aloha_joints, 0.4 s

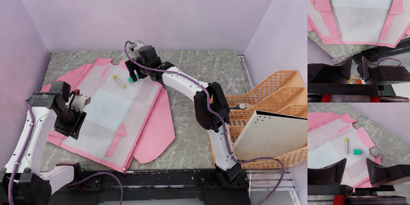R joints 37 127 105 -14 0 0, 483 60 136, 65 50 -57, 60 -80 0, 70. L joints -1 64 59 -78 3 18, 153 304 155, 14 -6 -99, -34 -94 1, 34. Camera -177 8 937, 52 -3 -86, -2 -100 2
[-0.014, 1.110, 1.036, -1.357, 0.051, 0.319, 0.39, 0.653, 2.208, 1.834, -0.238, -0.003, 0.001, 0.80]

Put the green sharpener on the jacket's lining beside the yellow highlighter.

[-0.014, 1.110, 1.036, -1.357, 0.051, 0.319, 0.39, 0.653, 2.104, 1.714, -0.248, -0.003, 0.002, 0.80]
